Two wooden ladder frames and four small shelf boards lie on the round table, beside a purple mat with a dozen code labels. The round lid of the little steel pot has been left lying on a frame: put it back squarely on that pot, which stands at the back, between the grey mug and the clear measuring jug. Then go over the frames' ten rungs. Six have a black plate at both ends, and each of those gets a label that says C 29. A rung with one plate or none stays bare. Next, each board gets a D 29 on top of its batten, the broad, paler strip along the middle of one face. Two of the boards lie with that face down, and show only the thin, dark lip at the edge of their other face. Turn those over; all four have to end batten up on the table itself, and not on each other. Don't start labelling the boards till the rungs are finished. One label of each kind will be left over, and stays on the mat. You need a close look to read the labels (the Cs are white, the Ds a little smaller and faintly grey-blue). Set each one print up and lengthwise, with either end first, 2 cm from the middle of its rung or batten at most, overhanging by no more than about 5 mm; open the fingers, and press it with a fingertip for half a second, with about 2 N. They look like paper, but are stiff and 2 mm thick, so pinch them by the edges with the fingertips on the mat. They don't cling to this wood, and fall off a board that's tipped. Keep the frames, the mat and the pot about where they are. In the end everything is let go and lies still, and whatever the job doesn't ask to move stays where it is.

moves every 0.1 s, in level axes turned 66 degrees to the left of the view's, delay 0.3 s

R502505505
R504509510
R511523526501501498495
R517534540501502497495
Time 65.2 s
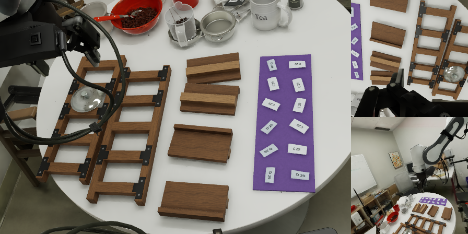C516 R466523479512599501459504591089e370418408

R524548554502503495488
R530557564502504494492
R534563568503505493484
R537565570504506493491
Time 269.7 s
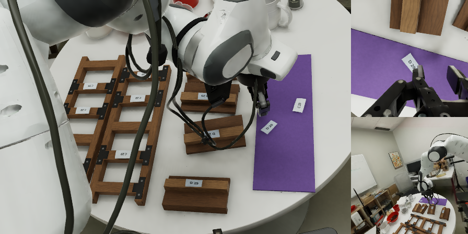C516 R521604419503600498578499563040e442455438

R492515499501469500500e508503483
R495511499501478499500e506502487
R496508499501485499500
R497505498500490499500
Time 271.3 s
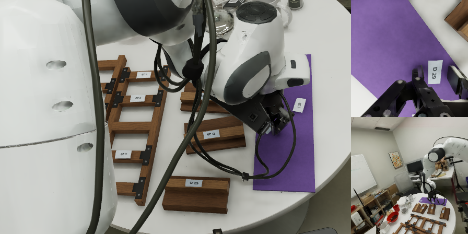C516 R516614416499600500540501592040e448458430

R498499500
R498499500
R498499501
R498499501501500500468
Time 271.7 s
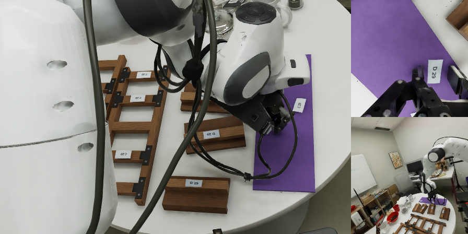C516 R517614416499600500538501593040e448459430

R498500501501500500468
R498500500500500500471
R498500499500501500481
R498498501500500500490
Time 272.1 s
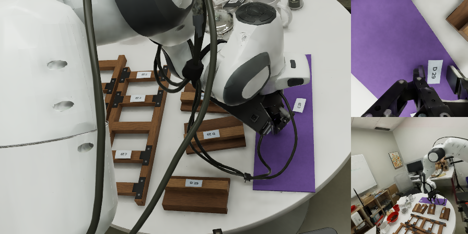C516 R516614417500600500538500593027e448458430

R498498502500500500491
R498490502500500500491
R498482502
R504462511501502499490
R509443520501504499490
R522444542502509497490
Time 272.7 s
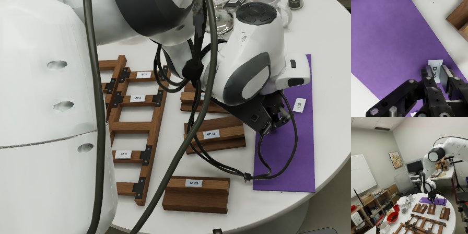C516 R517613416500600500538500593018e447457430

R530453562502513497490
R537470577504519496490
R544486582504523495490
R545497575505527495490
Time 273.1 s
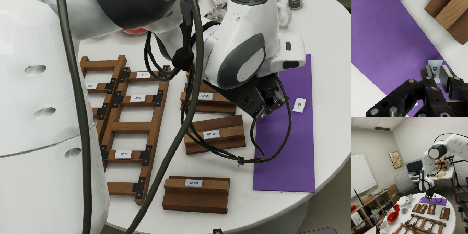C516 R524601425505600503542495591018e443453433

R546505566505530496490
R541511551505531498490
R537514540504532499490
R529516530503530501490
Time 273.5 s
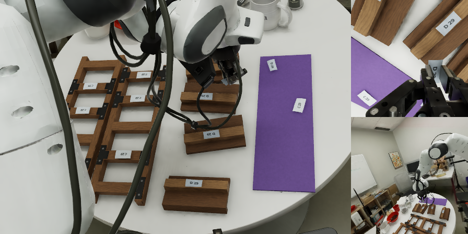C516 R533595447512599507558487580018e441453440

R524516525503528502490
R519514520502524503490
R515512516502521503490
R512510513501515502490
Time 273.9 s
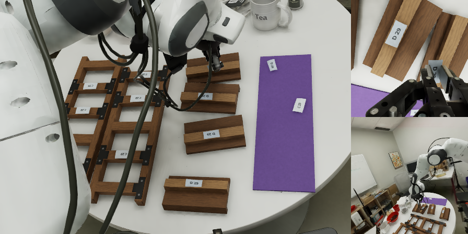C516 R542598458517598509578482559018e442461447

R510508511500511502490
R507507510500507502490
R506505509500505502490
R505504509499503502490
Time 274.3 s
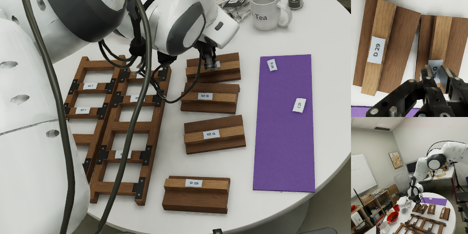C516 R545602462517598508588481543018e443467450

R504503508499502502490
R504503508
R504503507
R503502507499502502490
